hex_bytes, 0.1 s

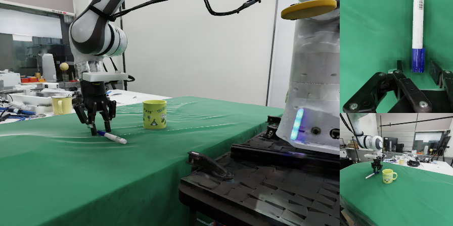R -219 218 722, 19 97 -17, -65 -1 -76, 43. Camera 236, 0 21 98, 100 -1 0

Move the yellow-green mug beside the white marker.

80D7FB7E18008008007E8
